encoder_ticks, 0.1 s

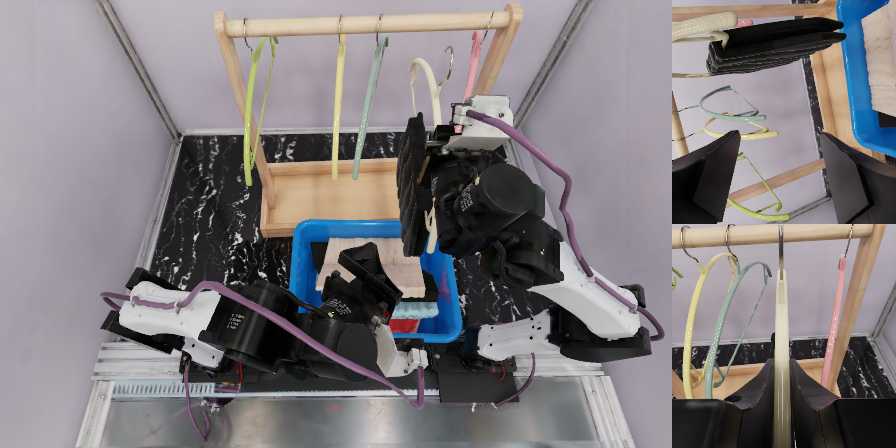R joints 73 73 106 -22 75 -10, 220 -130 549, 100 -3 6, -3 -100 -2, 11. L joints -106 88 117 -71 -52 45, 58 -24 430, 64 -66 -41, -38 19 -90, 69. Camera -165 22 957, 50 0 -87, -1 -100 -1
2881,2880,3253,1801,2900,1935,11,837,3055,3379,1242,1455,2565,69

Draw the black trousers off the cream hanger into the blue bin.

2898,2786,3262,1597,2758,1999,0,837,3054,3379,1242,1455,2565,68
